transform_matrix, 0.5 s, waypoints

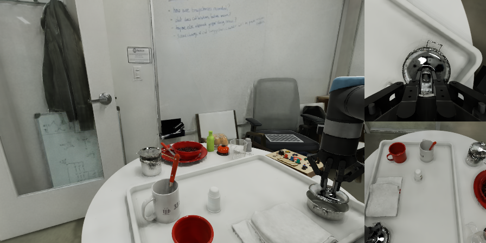R 416 -151 96, 0 0 -100, -89 -46 0, 15. Camera 223 434 414, 85 -46 -25, -48 -88 -3
matrix: 0.465 -0.885 0.003 0.416 -0.885 -0.465 -0.004 -0.151 0.005 -0.001 -1.000 0.096; gripper: 0.015

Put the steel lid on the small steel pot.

matrix: 0.464 -0.886 0.001 0.416 -0.886 -0.464 -0.002 -0.150 0.002 0.000 -1.000 0.075; gripper: 0.000
